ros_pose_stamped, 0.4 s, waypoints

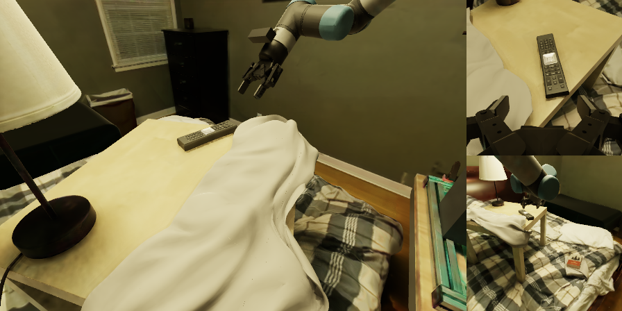R 650 116 115, 24 65 -73, 88 -46 -12, 85. Camera 316 667 335, 48 -66 -57, -82 -57 -3
pose: {position: {x: 0.6496, y: 0.1164, z: 0.1152}, orientation: {x: -0.804, y: -0.465, z: -0.285, w: 0.237}}
gripper: {position: 0.0849}

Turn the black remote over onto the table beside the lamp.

pose: {position: {x: 0.6651, y: 0.1360, z: 0.0859}, orientation: {x: -0.742, y: -0.532, z: -0.332, w: 0.237}}
